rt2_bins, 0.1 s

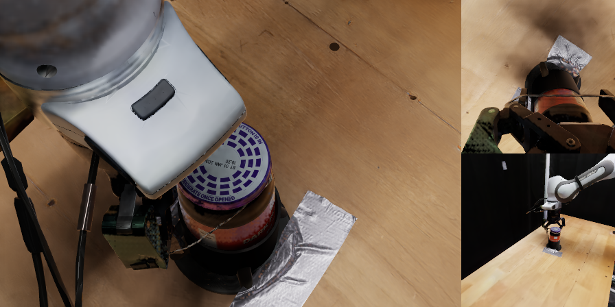R 694 82 88, -12 10 -99, -71 -70 2, 87. Camera 807 270 572, -30 -34 -89, -74 67 0

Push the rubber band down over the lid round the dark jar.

0 124 132 128 127 127 127 0
